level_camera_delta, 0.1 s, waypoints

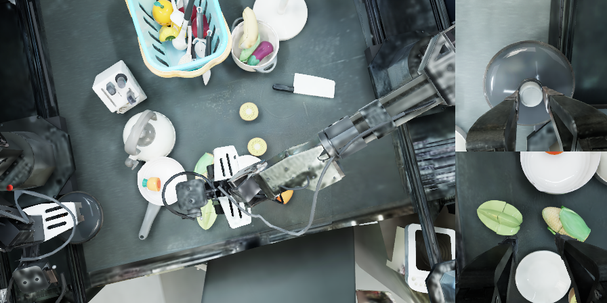R -28 637 -46, -44 89 -14, -21 5 98, 41. L -334 633 -111, 5 99 -16, -96 1 -28, 25. Camera 727, 0 100 6, 100 0 0

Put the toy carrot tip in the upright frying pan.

R611495489508467488498 L500500500500499500487
